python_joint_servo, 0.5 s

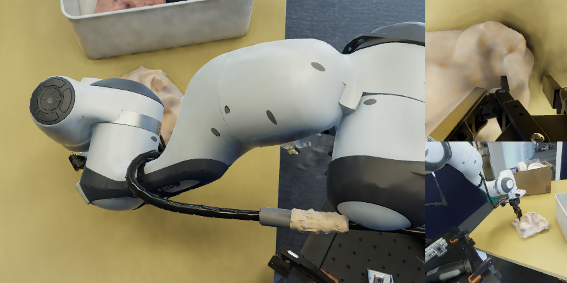R joints 12 72 -2 -65 -15 134 49, 725 108 21, 0 -22 -98, 47 86 -19, 44. Camera 352 368 1006, 21 -35 -91, -86 -52 0
arm.servo_j([0.210, 1.253, -0.027, -1.140, -0.265, 2.338, 0.863])
arm.gripper.move(0.044)

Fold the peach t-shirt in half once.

arm.servo_j([0.204, 1.285, -0.023, -1.118, -0.267, 2.373, 0.853])
arm.gripper.move(0.043)
